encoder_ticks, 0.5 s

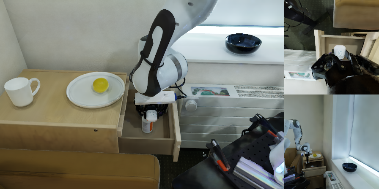R joints 39 37 -12 -131 21 164 39, 453 192 188, -3 -2 -100, 54 84 -4, 45. Camera -71 564 829, 66 -41 -64, -53 -85 0
2487,2465,1909,556,2289,3913,2493,45

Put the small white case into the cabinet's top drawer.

2422,2618,1980,653,2314,4006,2482,5
